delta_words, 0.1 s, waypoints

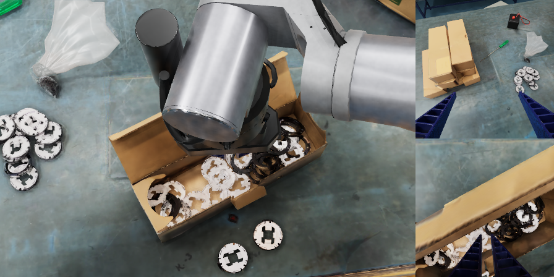R 23 679 260, 4 99 16, 100 -5 5, 16. L -497 465 175, 11 60 79, 99 -1 -13, 103. Camera 727, -1 92 38, 100 1 0

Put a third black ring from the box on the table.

R right 2 down 26 tipaway 0 close 1
